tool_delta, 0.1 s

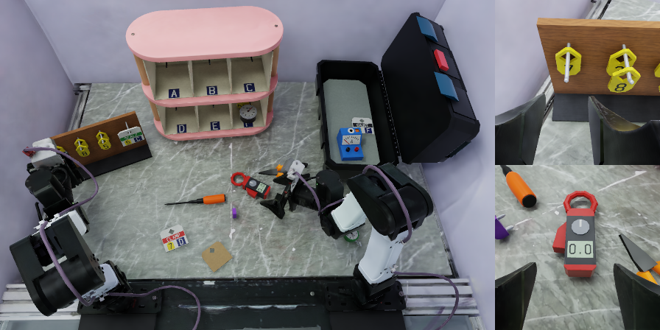R 81 915 472, -86 24 45, 46 -1 89, 76. L -482 830 501, -41 20 89, 91 0 42, 41. Camera 961, 2 85 52, 100 -2 0

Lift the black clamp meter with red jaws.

R496501514498500500501 L500500500500500500501
